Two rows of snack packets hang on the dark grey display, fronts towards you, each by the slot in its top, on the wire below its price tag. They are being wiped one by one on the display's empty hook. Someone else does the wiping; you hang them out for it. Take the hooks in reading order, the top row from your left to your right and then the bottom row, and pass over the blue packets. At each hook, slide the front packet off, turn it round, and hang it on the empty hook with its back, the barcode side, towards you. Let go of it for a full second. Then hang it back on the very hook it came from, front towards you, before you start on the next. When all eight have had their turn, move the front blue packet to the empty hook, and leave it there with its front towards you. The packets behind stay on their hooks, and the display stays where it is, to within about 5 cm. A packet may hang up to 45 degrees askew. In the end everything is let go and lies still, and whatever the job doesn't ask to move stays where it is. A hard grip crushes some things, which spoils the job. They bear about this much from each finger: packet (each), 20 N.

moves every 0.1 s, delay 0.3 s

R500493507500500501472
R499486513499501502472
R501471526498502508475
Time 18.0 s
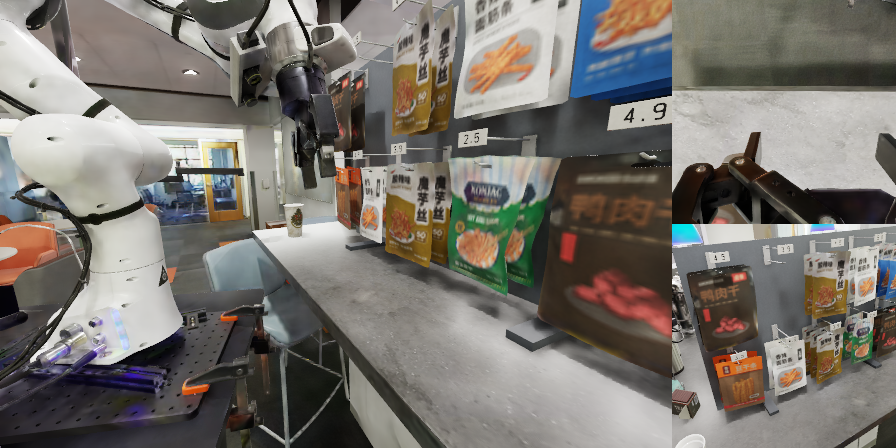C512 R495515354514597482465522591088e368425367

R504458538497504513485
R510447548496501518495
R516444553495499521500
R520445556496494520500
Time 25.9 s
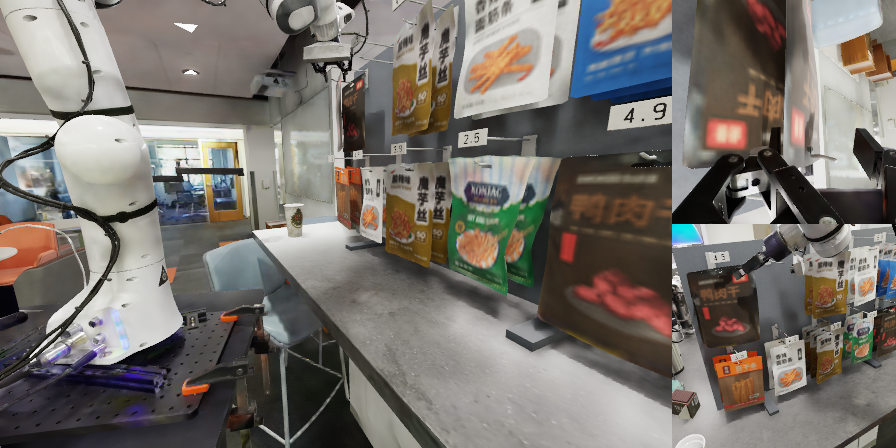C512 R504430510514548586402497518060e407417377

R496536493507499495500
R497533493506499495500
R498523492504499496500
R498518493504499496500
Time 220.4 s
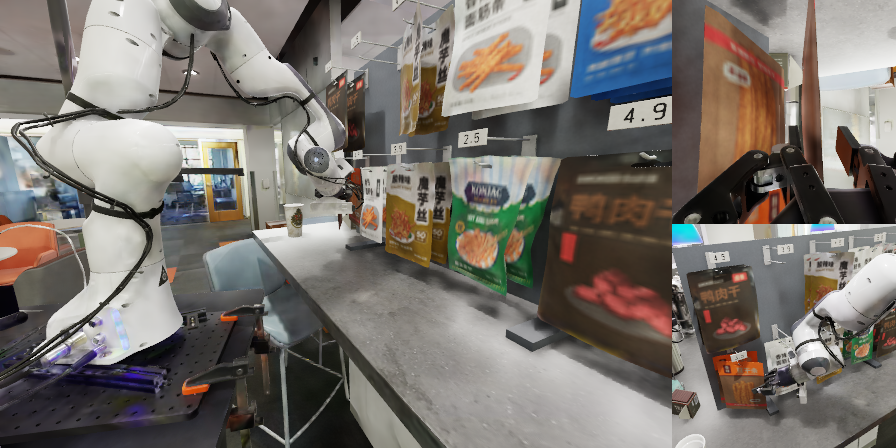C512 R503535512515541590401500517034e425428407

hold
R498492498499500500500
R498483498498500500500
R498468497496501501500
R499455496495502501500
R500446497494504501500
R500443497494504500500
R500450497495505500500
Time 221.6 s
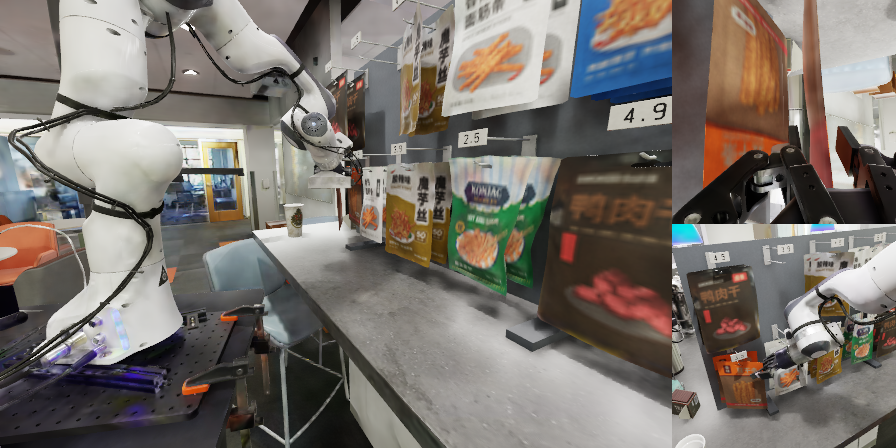C512 R503515511518547586402500520034e420422395

R517495500498513500500
R513493500499512500500
R509489500499509500500
R503482498499506499500
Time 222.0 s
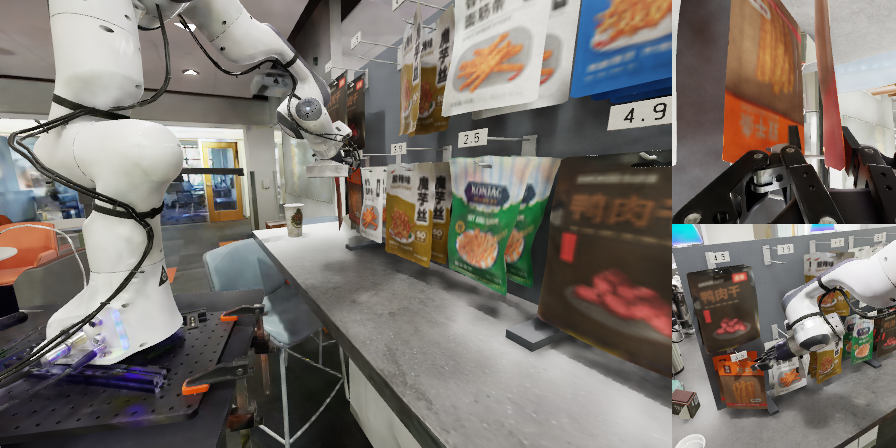C512 R507510509525549583404500529034e419421392

R498476495499504500500
R490470490
R484467485
R475472475
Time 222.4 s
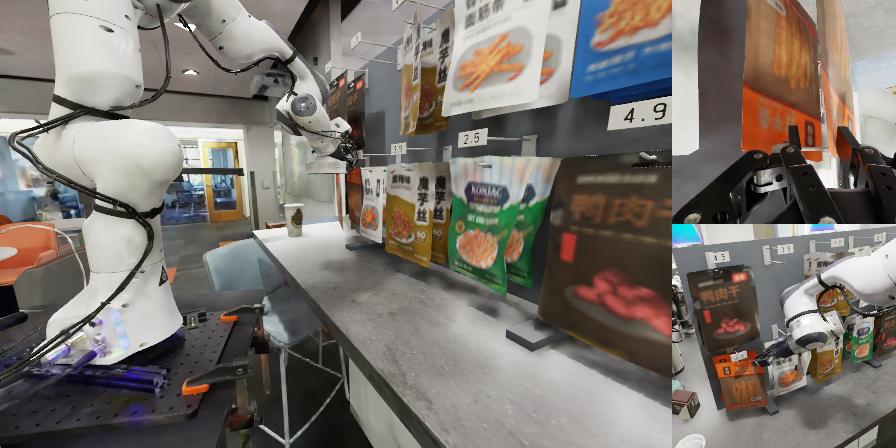C512 R509508508530550581406500535034e418421392

R467479466500501500500
R471488471
R470499468
R469508466501499500500
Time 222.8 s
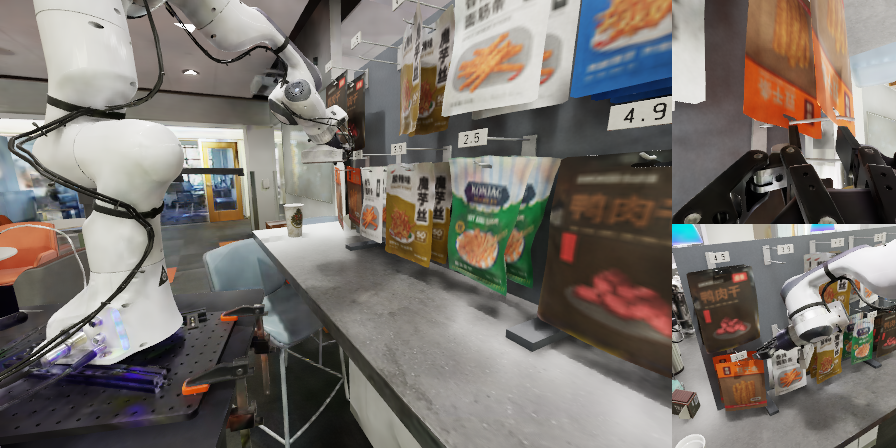C512 R505498504532550581407500537034e416419384

R470514466
R480512460504495498500
R491508454507491497500
R498504450511488496500
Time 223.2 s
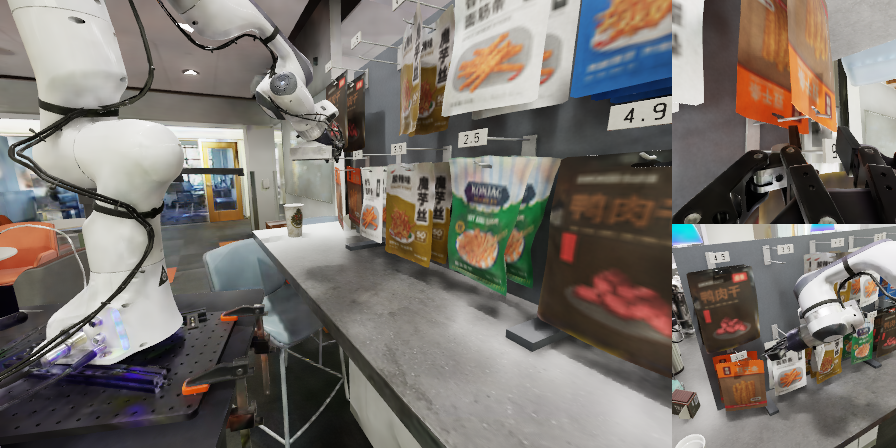C512 R498499495532549581407499537034e413417373

R501501446512488496500
R499498445513488496500
R496496447513488496500
R494495462510491497500
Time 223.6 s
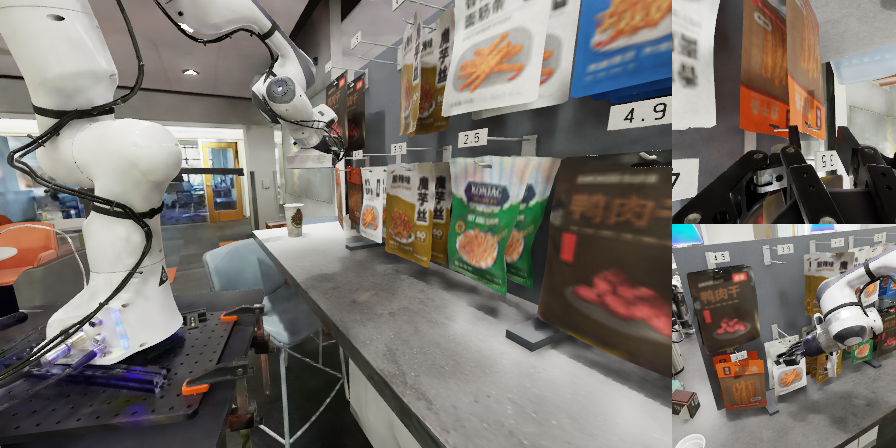C512 R497502485527545585405499530034e411417365

R493494463510493497500
R492493462510494498500
R493492456511494498500
R495493464509495498500
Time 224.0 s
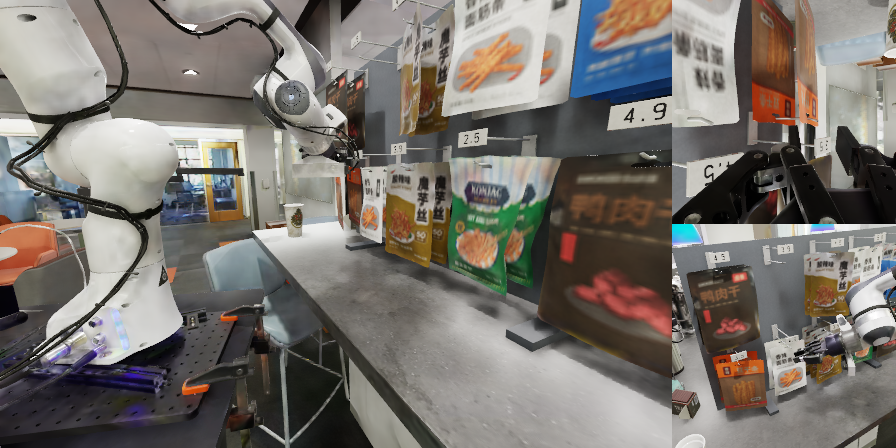C512 R498503470519535592402499521034e408419353

R493490462508498498500
R490488461507499498500
R488486456507500498500
R490487465507501499500
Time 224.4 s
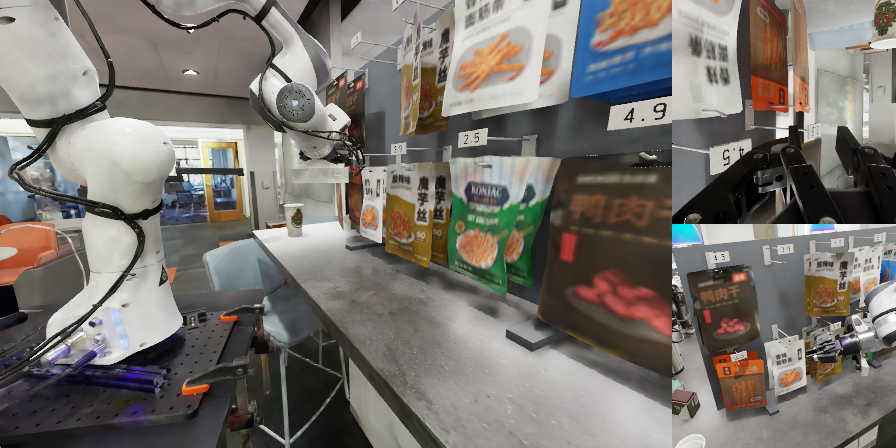C512 R498502459515527595401499516034e404421345

R490482464504504500500
R488479464501507501500
R489477460499509501500
R494472462493512502500
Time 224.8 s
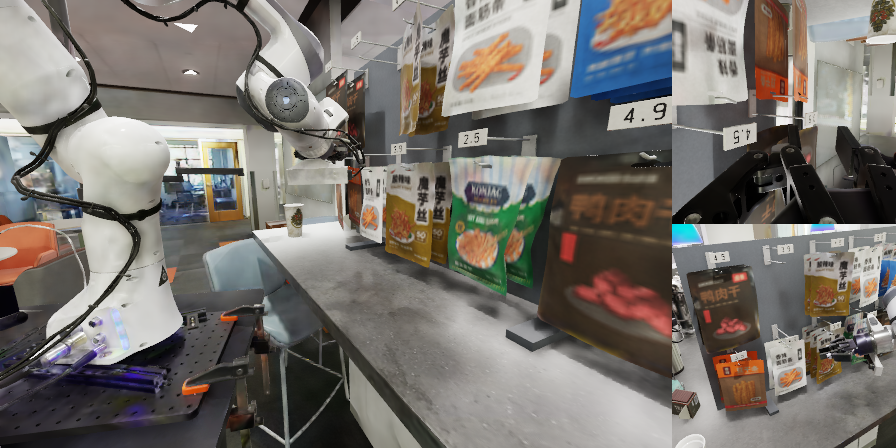C512 R496500448516523596401500516034e396424338

R498468465489514503500
R508467474484514505500
R517468482481514506500
R528475491480511507500
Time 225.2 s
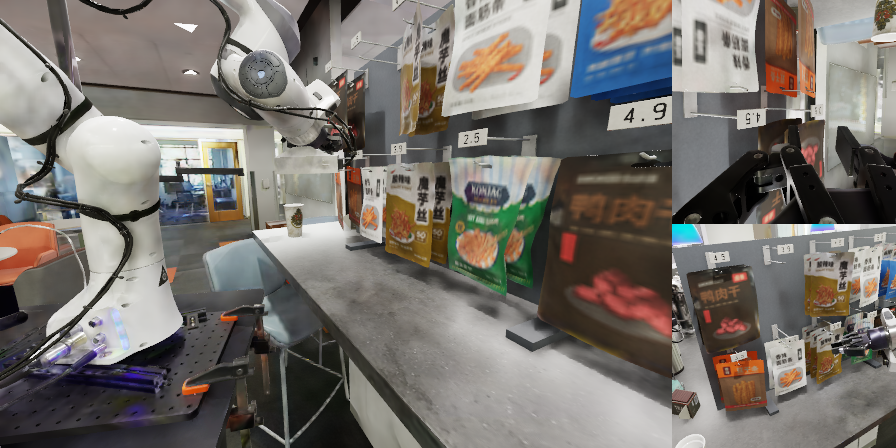C512 R494494438522527594403500523034e382430333

R535480497482508507500
R538486502484506507500
R534493504488504507500
R531499506491502507500
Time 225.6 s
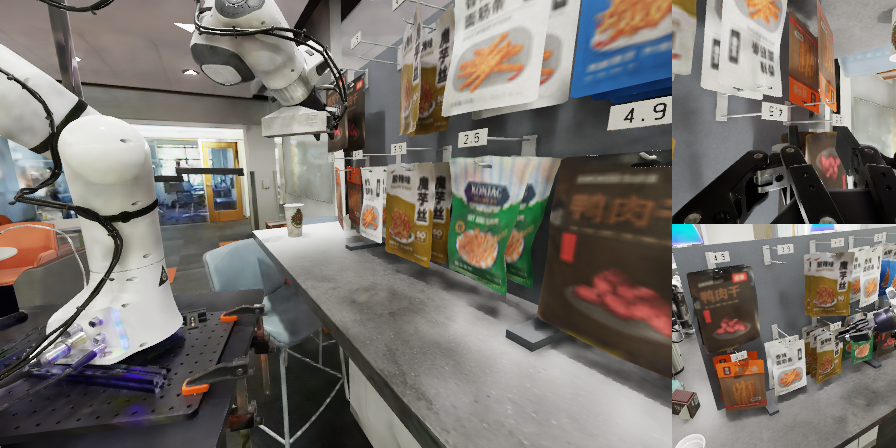C512 R497483432532547582406502535034e369432339

R528501507494501506500
R525501507495500505500
R522500507496500504500
R520500506496500503500
